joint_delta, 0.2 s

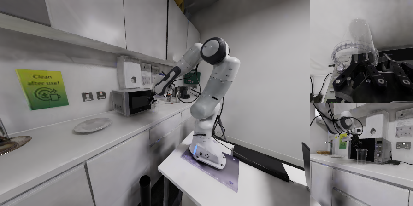R joints -10 -17 9 -150 -8 163 18, 532 -12 118, 49 -10 -87, 20 98 0, 40. Camera -139 627 353, 67 -70 -24, -72 -69 0

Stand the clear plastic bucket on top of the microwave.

R504497496497504500492460
